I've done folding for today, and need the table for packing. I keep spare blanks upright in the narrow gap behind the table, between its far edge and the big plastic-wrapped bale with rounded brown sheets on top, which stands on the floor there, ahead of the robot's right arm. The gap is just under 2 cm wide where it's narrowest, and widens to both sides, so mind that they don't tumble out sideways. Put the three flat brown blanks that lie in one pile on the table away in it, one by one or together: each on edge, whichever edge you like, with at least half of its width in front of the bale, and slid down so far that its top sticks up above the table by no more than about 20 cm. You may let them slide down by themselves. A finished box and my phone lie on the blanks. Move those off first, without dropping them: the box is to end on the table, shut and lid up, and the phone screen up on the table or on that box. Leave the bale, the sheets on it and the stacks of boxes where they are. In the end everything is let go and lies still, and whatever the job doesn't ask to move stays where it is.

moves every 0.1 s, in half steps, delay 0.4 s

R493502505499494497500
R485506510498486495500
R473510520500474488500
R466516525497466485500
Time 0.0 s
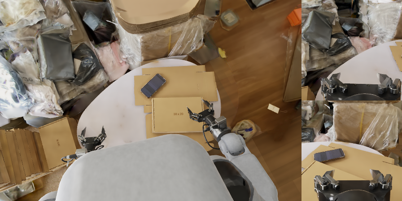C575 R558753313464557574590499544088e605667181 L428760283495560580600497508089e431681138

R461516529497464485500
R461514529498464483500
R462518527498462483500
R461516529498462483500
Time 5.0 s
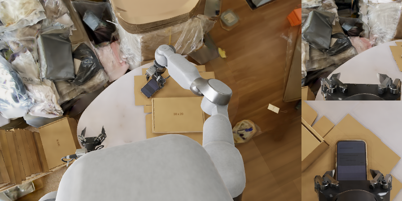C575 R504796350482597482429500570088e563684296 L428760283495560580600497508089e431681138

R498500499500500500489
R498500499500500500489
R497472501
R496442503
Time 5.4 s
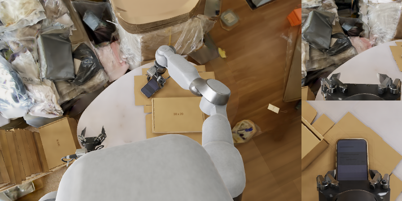C575 R505796350482597482429500570081e563683296 L428760283495560580600497508089e431681138

R493404508
R489380508
R487420507e534466512
R486470504e510480510
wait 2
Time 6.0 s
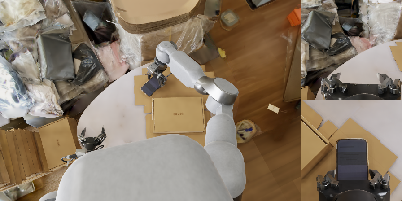C575 R506781350483597481430501571081e569680296 L428760283495560580600497508089e431681138

R499496502
R499496502
hold
hold
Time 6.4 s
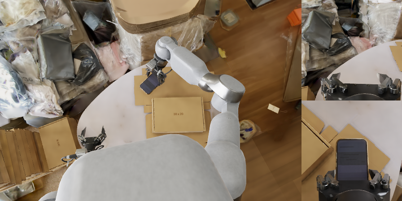C575 R505777350482597482429500570081e572677297 L428760283495560580600497508089e431681138

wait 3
R515500476500512500490 L507504508500504500500
R531500451500524500490 L514508517500508500500
R537502440498524499490 L515508519499510502500
R527498437499522502490 L528514531499518502500e454524530
R523496437501524503490 L540520547499526502500e441536545
R535500432500528500490e574484452 L545524556499530502500
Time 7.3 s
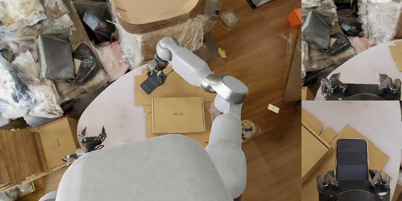C575 R508777347481597484436500577081e578677294 L429760284497560580600497506089e429682140

R531498430499528502490e571482450 L545524556499530502500
R533496431499526502490 L543524555499530502500
R534498430499526502490 L543524555499530502500
R533498431500526500490 L542524557498528504500
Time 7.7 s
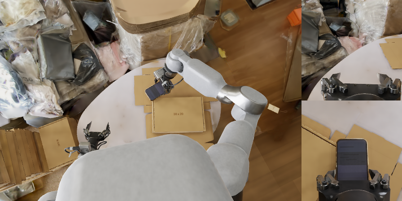C575 R515777335477597488453500588081e593676284 L437764292510561578599498490089e421688148

R533498431500526500490 L542524557498528504500
R533500431499526502490 L539520551501526503500
R536502431499526502490 L531520544501522503500
R533502436498524499490 L528518536499520502500
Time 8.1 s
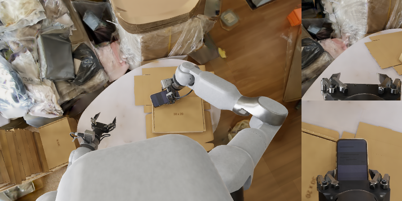C575 R523776323475597493473500596081e606672272 L446769302525563574595499469089e412696161

R529516438498518499490 L533518543499524502500
R526530444499514502490 L539524551499526502500
R521532461498508499490 L539524558498528504500
R509522484e499512486 L542524557498530504500
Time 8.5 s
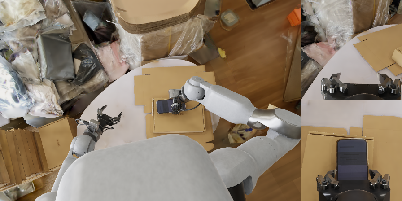C575 R531777310475597498492500600081e615668262 L453772311537563569588499453089e407702175

R497510501502500501514e498512492 L543524560499528502500
R500506496499500502508 L542526557499528502500
R501504498500500500506 L543526555499528502500
R504504497 L539524558499528502500
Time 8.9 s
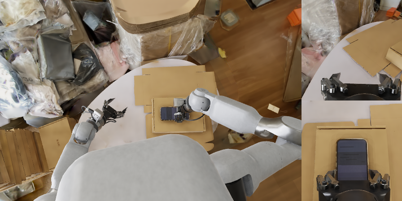C575 R534781304475597500499499600081e618666256 L462777321549564559577499436089e404706191

R508488498 L542526557498530504500
R513472498 L539526558500528504500
R535460499 L536522551499524502500
R551460498 L528522540499520502500
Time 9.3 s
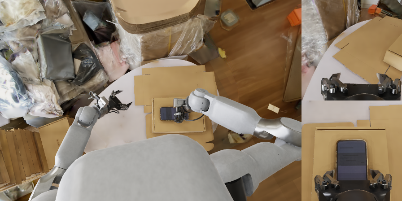C575 R534782303474597500499499600087e619665255 L471782331560565547562499422089e404708211

R563460498 L523520537498518504500
R536476497 L513512523498510504500
R514492496 L521518532499512502500
R497502494 L531530540499520502500
